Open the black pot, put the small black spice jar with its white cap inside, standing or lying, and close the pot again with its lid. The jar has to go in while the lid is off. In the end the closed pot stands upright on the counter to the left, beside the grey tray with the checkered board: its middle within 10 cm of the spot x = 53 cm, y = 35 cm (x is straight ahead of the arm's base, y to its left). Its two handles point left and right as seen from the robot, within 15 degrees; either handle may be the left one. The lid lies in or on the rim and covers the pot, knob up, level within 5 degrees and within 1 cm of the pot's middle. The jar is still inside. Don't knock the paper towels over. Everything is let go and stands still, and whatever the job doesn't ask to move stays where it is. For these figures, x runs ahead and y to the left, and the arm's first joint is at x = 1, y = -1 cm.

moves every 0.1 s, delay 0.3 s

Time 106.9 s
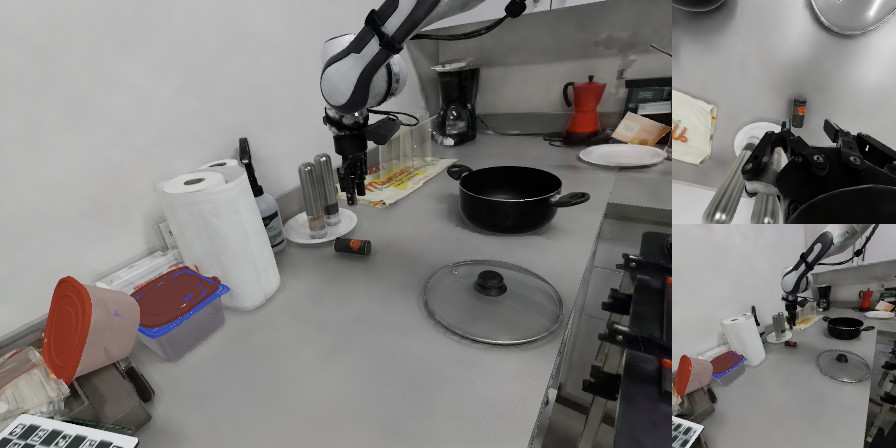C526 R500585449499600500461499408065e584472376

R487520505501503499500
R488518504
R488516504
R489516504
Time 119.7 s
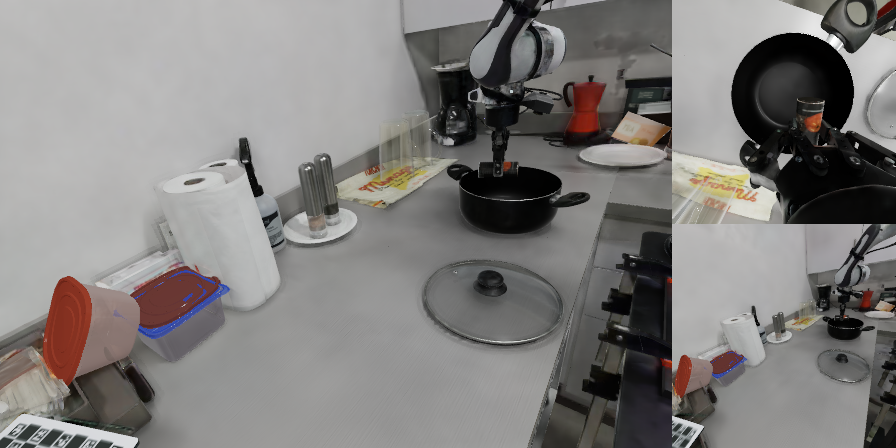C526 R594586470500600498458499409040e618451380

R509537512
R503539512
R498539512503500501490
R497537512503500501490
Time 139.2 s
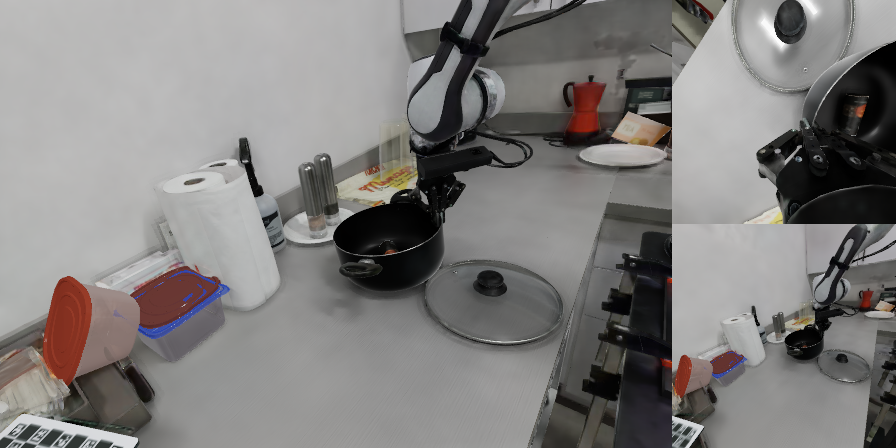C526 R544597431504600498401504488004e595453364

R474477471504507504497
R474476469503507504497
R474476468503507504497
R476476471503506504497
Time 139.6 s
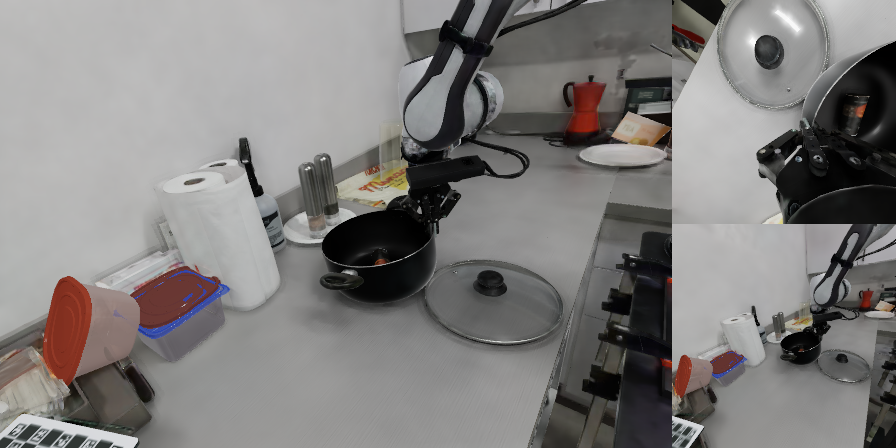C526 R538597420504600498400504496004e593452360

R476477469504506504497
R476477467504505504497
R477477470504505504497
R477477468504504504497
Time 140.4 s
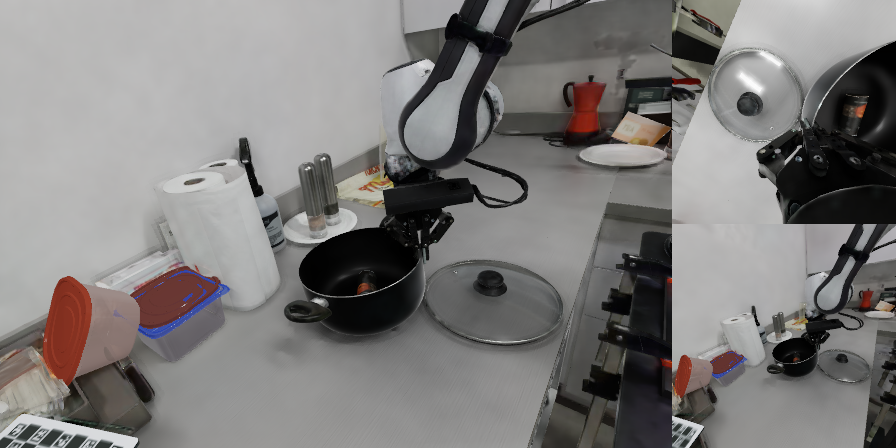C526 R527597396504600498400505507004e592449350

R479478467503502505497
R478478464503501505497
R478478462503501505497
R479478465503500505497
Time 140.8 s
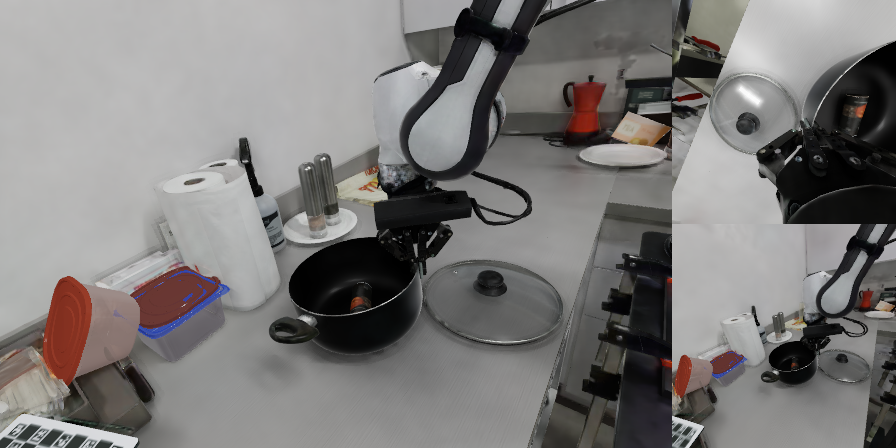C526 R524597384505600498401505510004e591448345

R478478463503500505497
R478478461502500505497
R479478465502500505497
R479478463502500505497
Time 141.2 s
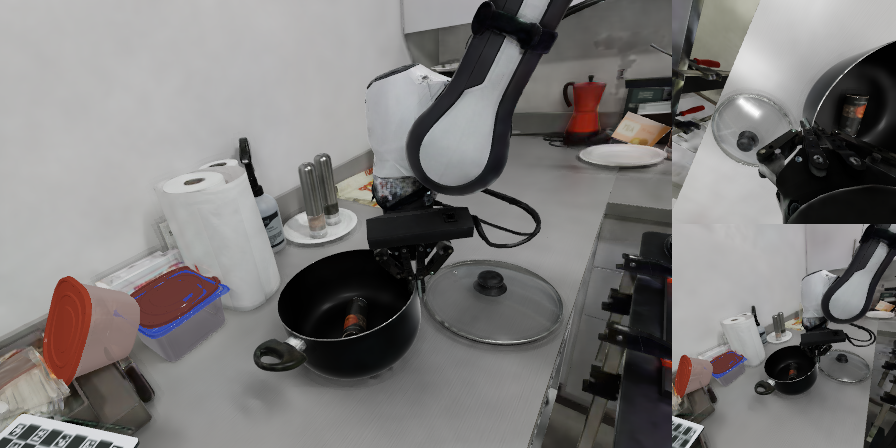C526 R520597372505600499401505511004e591448341

R479478461502500505497
R480478464502500505497
R480483465502500505497
R481486470502500505497
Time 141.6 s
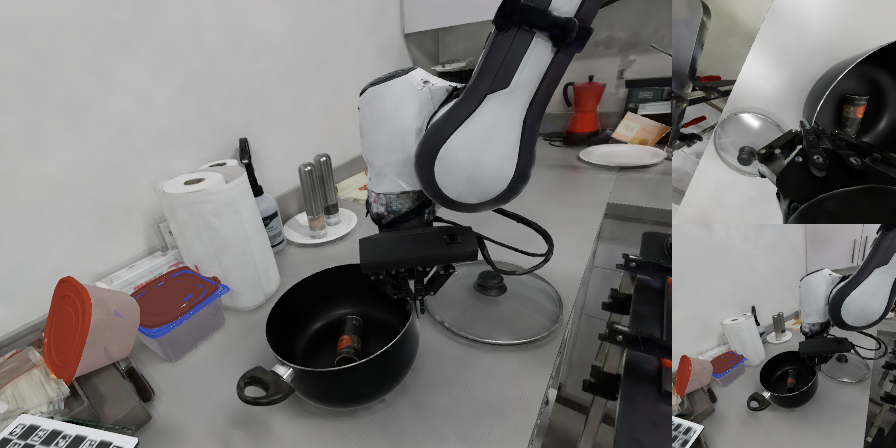C526 R517597359505600499401505511004e591447336

R482489475502500505497
R483490483502499505497
R483495491502499505497
R484499497502499505497
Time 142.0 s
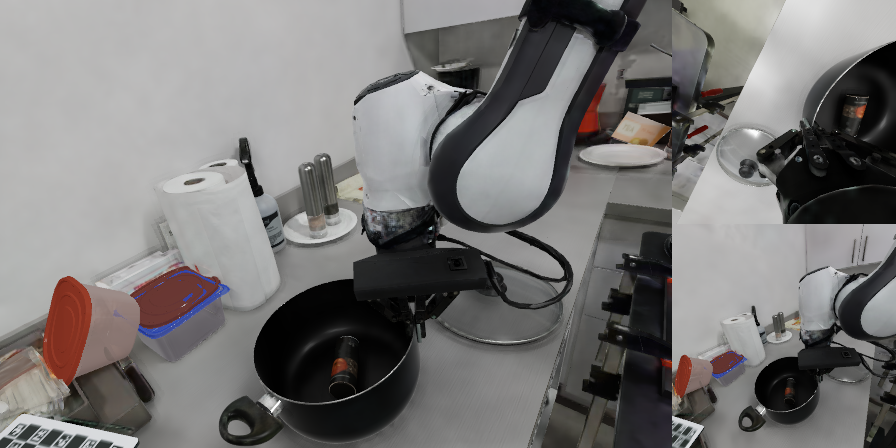C526 R515597348505600499401505511004e591447333

R484502500502500505497
R485503500502500504497
R486503500502500504497
R486503500501500503497
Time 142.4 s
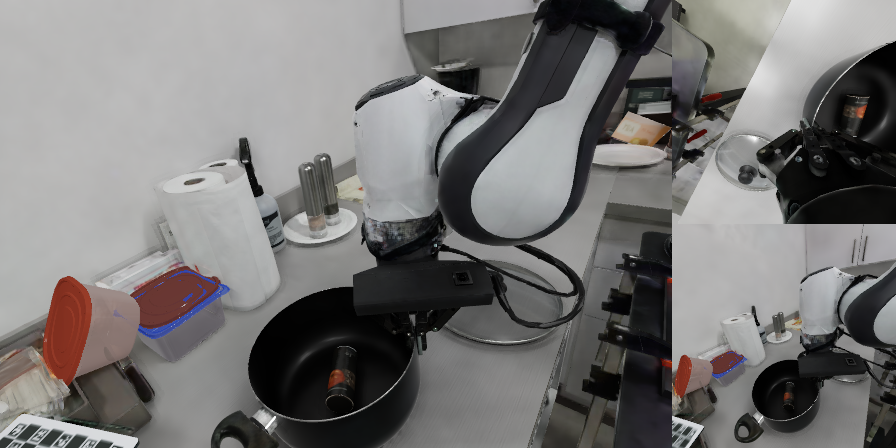C526 R515598344504600499401504511004e590448331

R486504500501500503497
R487505500
R487505501
R488504500
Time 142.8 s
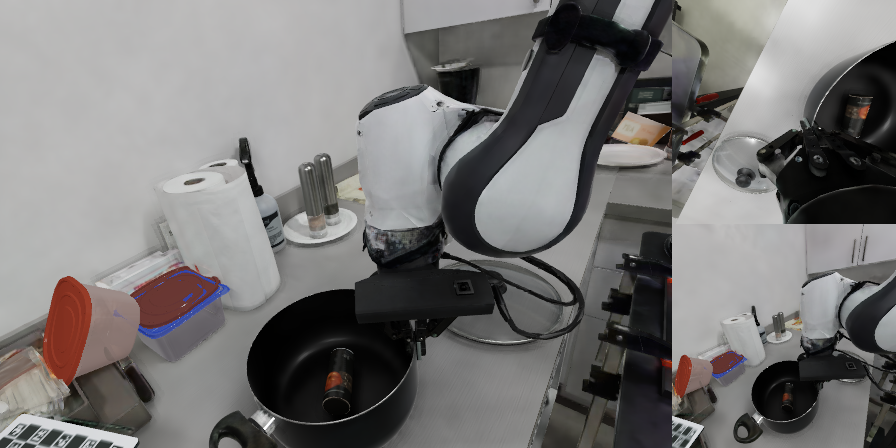C526 R514600344503600500401503510003e589449331

R488503500
R489502500
R489502500
R489502500
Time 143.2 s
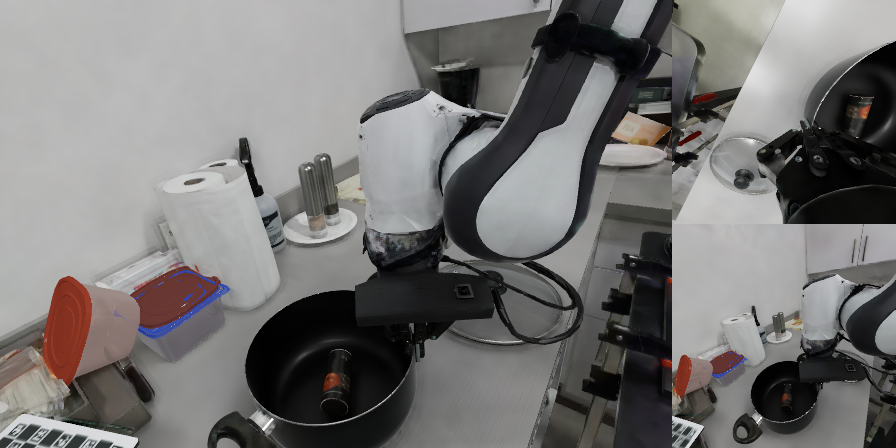C526 R514601344502600500401502510003e588449331

R489502500
R491501501
R493501502
R496500502
R499499502
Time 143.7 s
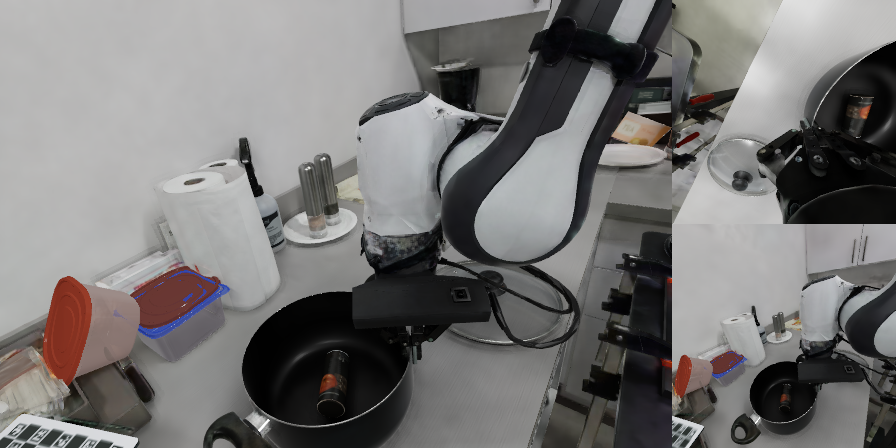C526 R512601343501600500401501511003e587450331

hold
R502499501
R502499501
R502499501
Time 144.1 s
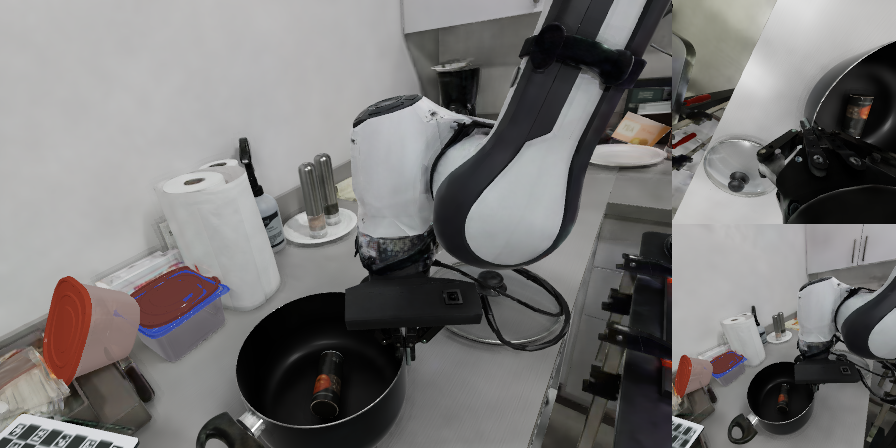C526 R510601344501600500401501511003e586451331

R502499501
R502499501
R502499501
R502499501
R502499500
R502499500
R502499500
R502499500
R502499500
R502499500
R502499500
R502498500500500500540
R502498500500500500540
R502496500500500500540
R502495499500500500540
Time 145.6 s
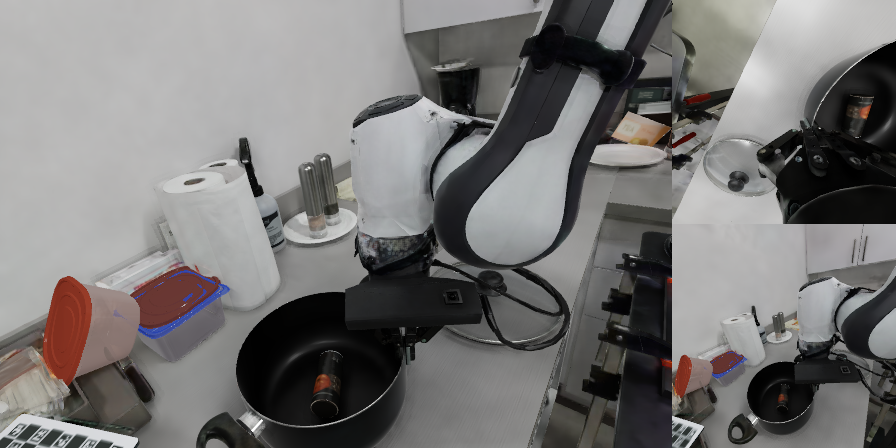C526 R510601344501600501401501510004e586451331

R502478499500500500540
R503463499500499500540
R509445504500495500536
R515434509500491500527
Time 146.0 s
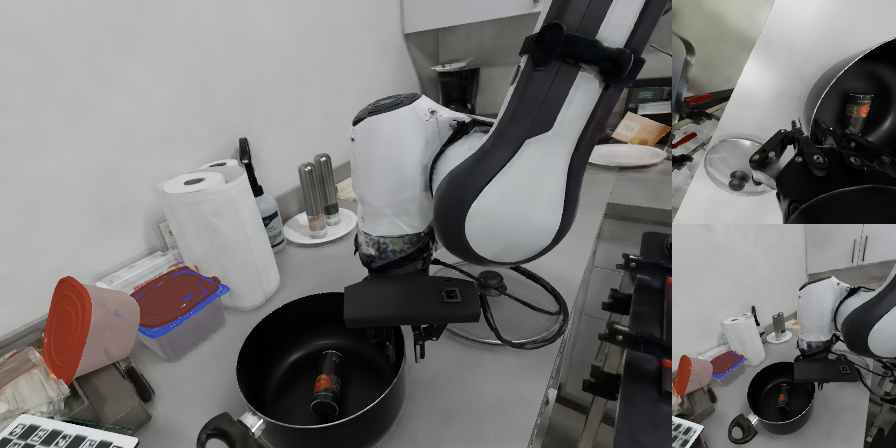C526 R510601344501600501401501511035e587450331

R527446516499487500519
R535463522499485501510
R541480526499483500500
R532493519499487500500
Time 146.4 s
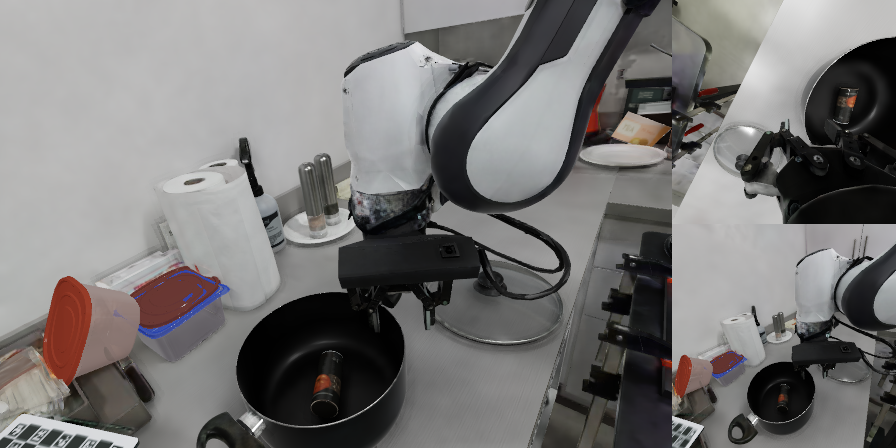C526 R511587347501600502400501508069e596444333

R530498520499486500500
R529499521499485501500
R532500526499483501500
R523499521499486502500
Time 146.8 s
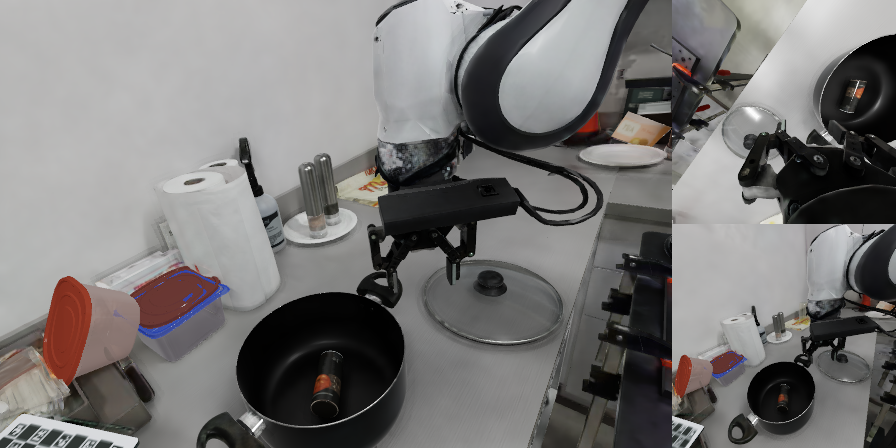C526 R521580356502600501400502496075e607439336

R524498522500486503500
R524497524500485504500
R529497527500483503500
R522497521500487503500
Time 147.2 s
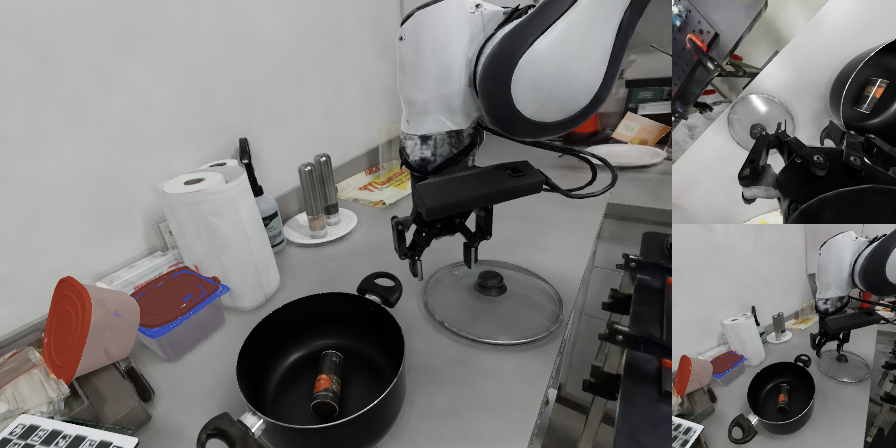C526 R530581363504600501401504484075e611437339

R523497522500486503500
R523498524499485504500
R527499528499483504500
R521499522500487504500
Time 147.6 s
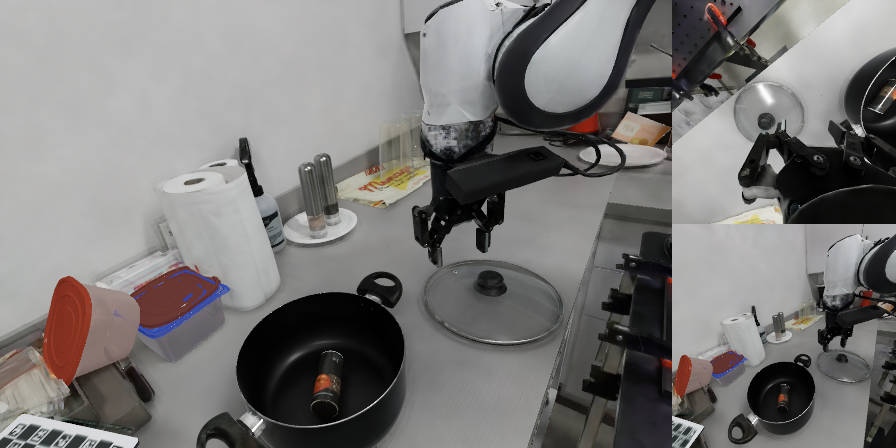C526 R538581371504600501404504472075e616436341

R522501523500491504500
R522503523500494503500
R523504525500495503500
R519504523501496503500
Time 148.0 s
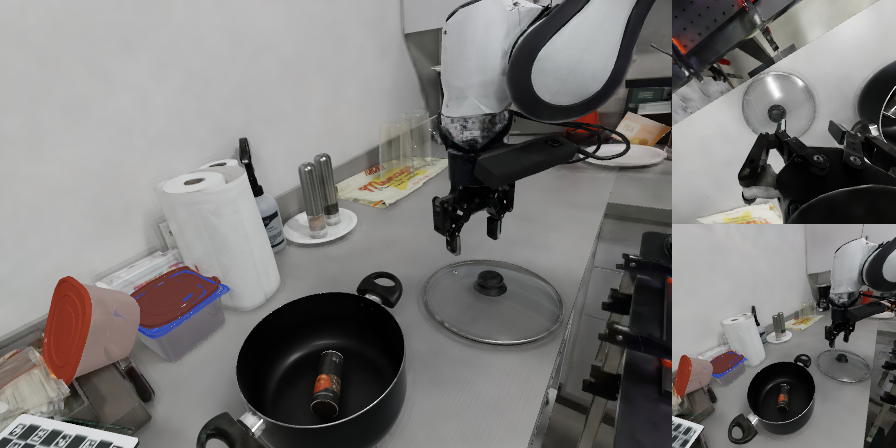C526 R546581379503600501408503462075e620435343

R514507519501496503500
R509510514501497504500
R506512511501497503500
R504513510501497503500
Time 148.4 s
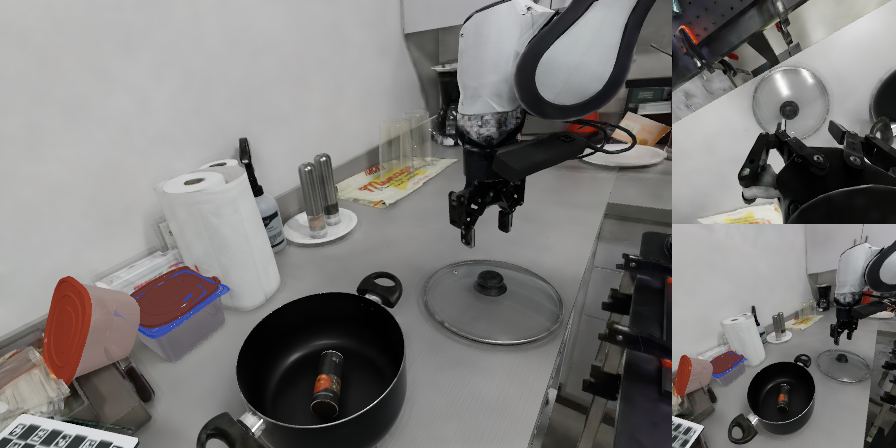C526 R554583386503600500408503460075e622435344

R502513510501498503500
R500513510501498502500
R500512510
R499512510
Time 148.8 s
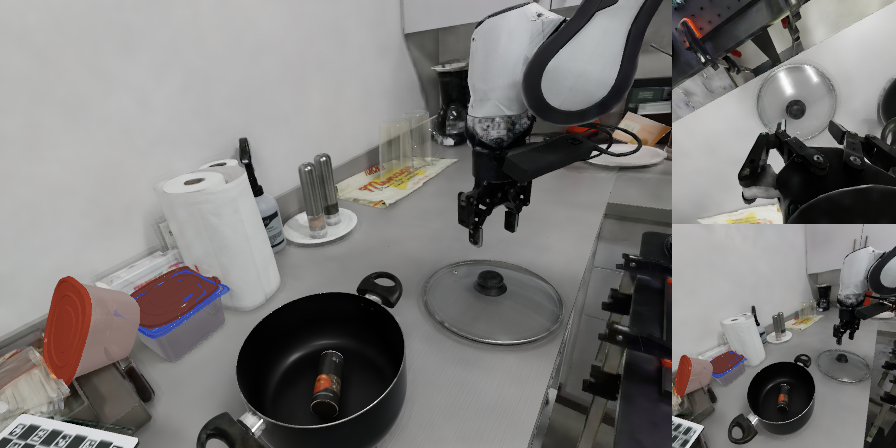C526 R558585388502600501409502459075e622435345

R499512510500498502500
R498510509500498503500
R497508508501498502500
R496506507501498502500
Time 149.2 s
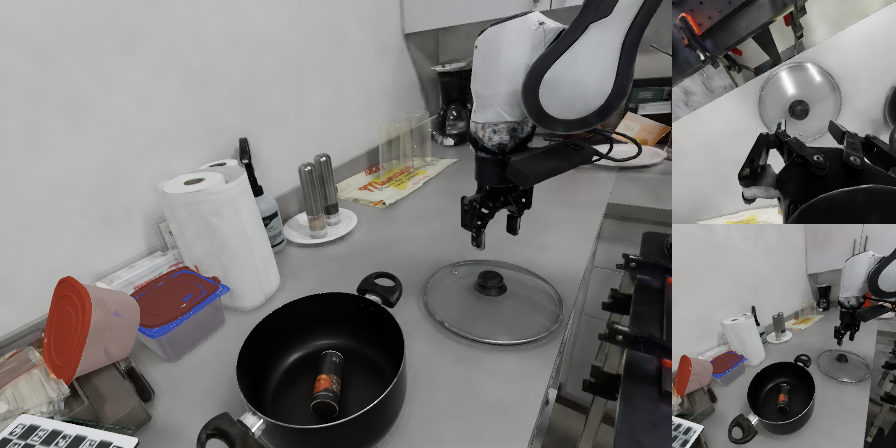C526 R559587390502600500409502459075e620436346

R495504506501498502500
R494504506501498502500
R494503506501498502500
R495504505
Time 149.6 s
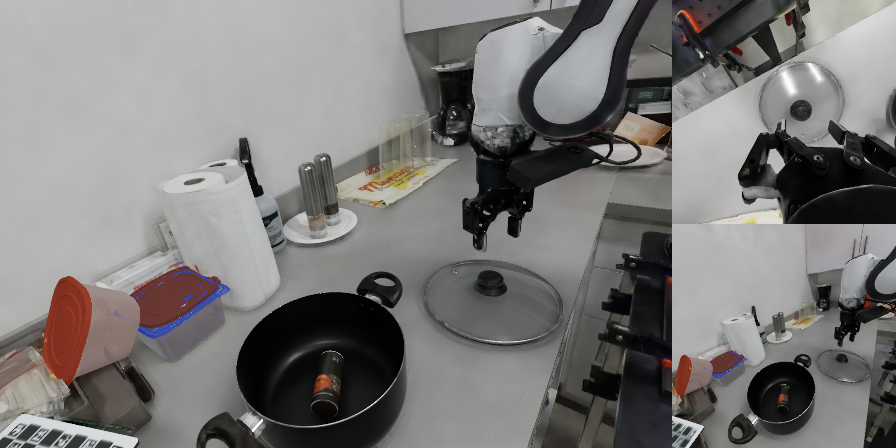C526 R560589390502600500409502458075e618436346

R497503504
R497502503
R497500502
R497499501
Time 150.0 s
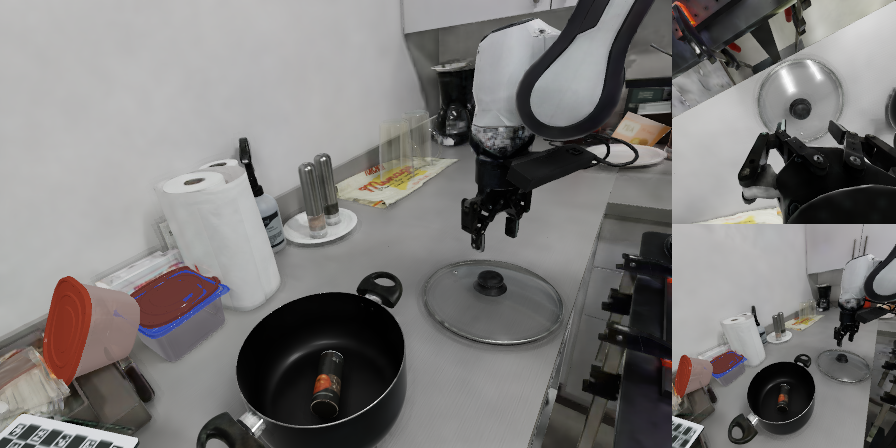C526 R559589391501600500410501457075e617436347

R498499500
hold
R500500498
R500500498
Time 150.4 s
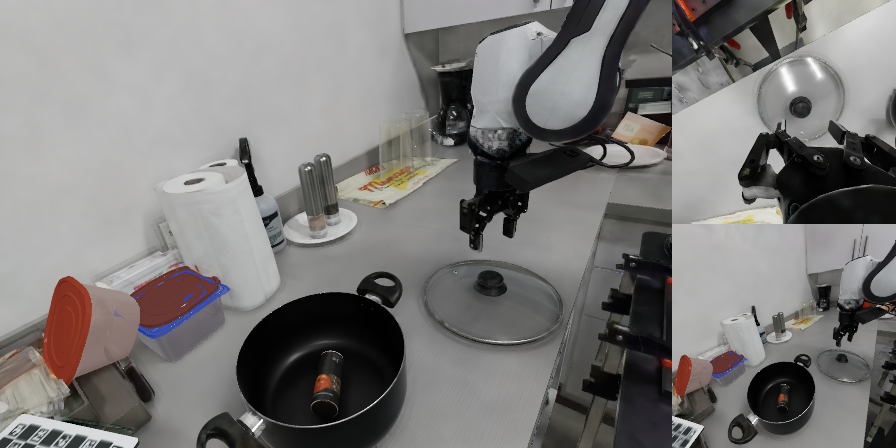C526 R559590392500600501410501457075e616437347

R500500498
R500500498
R500500498
R500500498
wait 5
R501515499
R501527499
R501534501
R502537504
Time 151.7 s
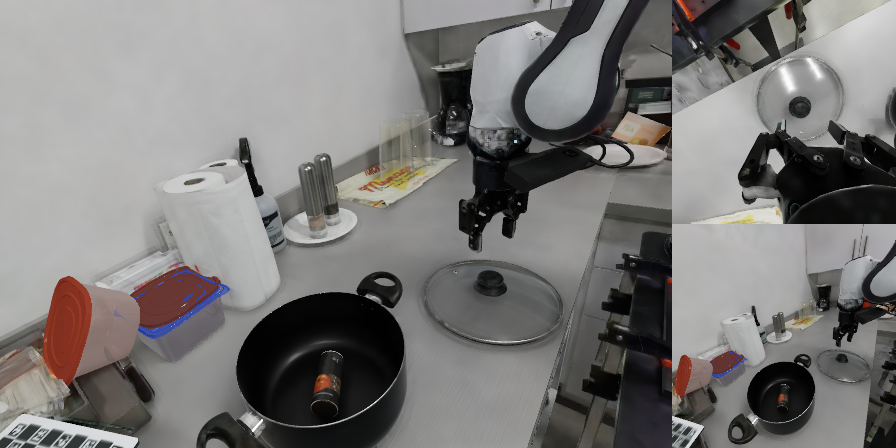C526 R558590392500600501410501457075e615437347

R501535508
R500529510
R499524511
R498519510
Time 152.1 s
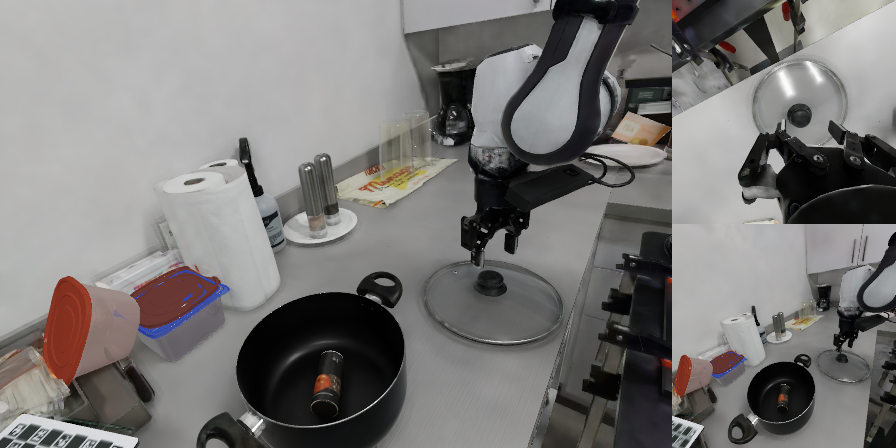C526 R559598389501600499410500457075e608440348

R498515510
R498512509
R499511509
R499510508
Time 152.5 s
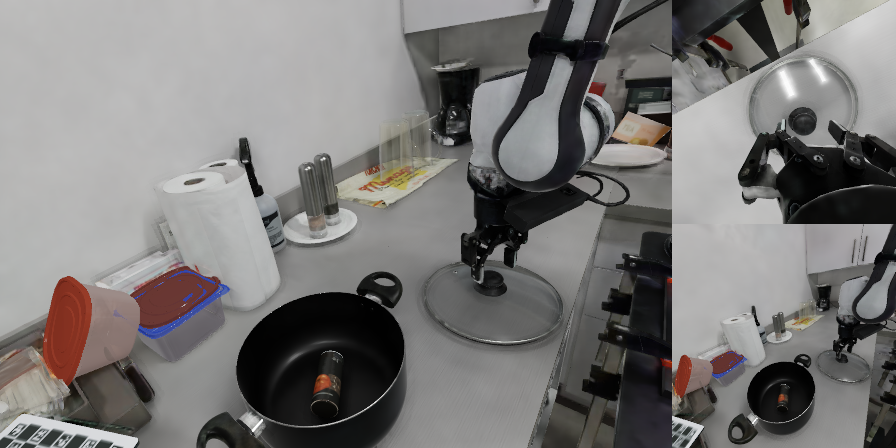C526 R559605389502600499410501457075e600444351

R499510508
R499507508
R499505508
R499503508
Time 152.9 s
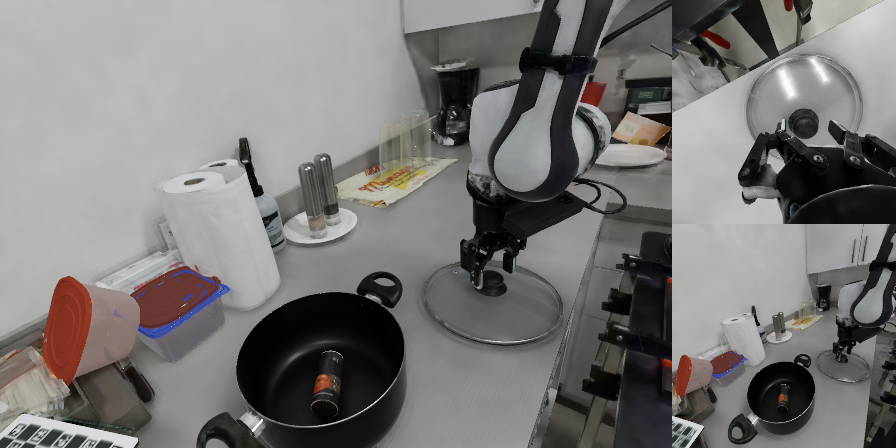C526 R559608390502600499410501457075e598446353

R499501508
R499500508
R499500508
R500500506
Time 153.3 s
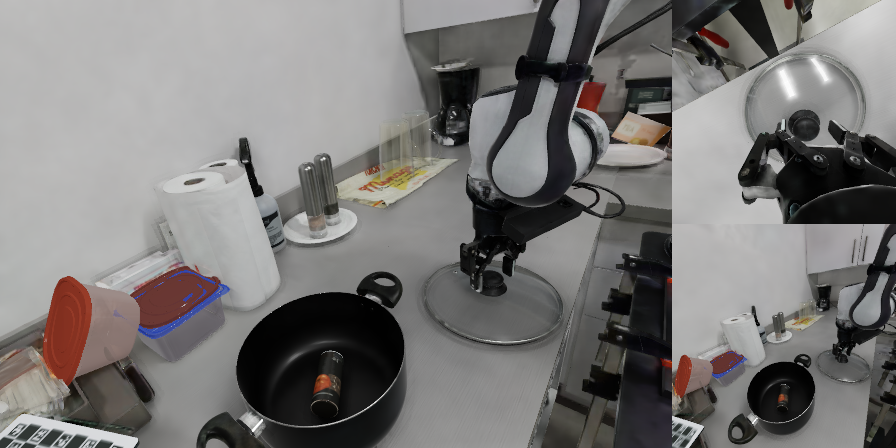C526 R559610390502600499410502457075e596447354

R501501504
hold
hold
hold
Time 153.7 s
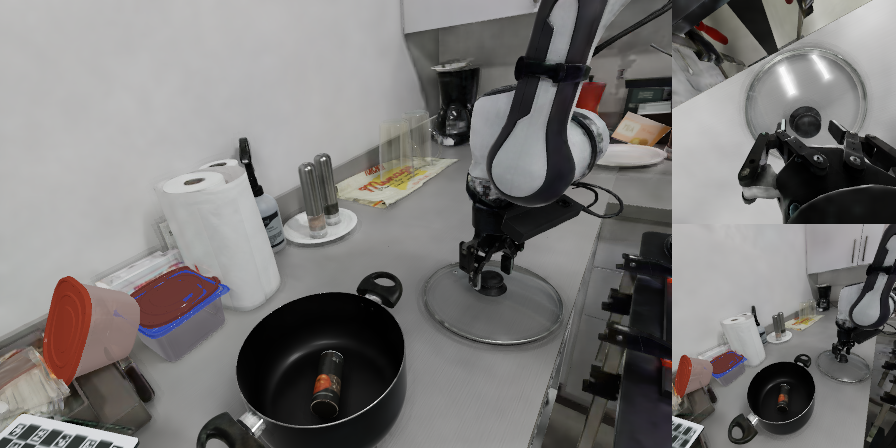C526 R559610391501600500410501457075e597447354

hold
R500499500500500500460
R500499500500501500460
R500499500500501500460
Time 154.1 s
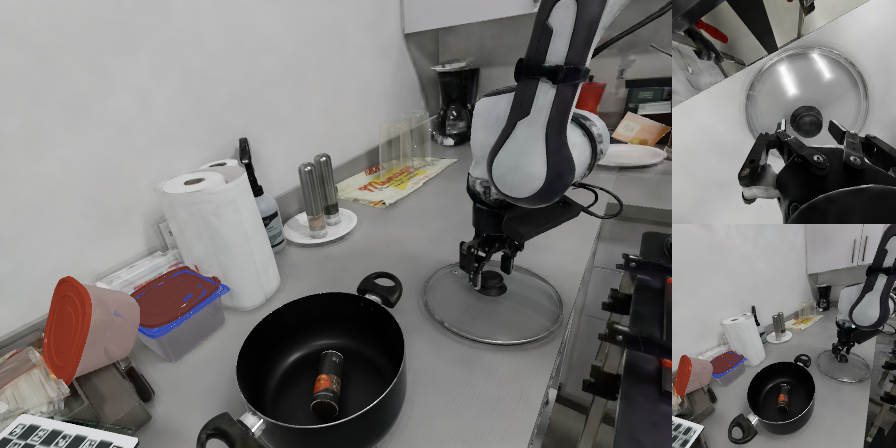C526 R559610392501600501410501457075e596448355

R500499500500501500460
R500499500500500500460
R500499500500500500460
R500499500500500500460
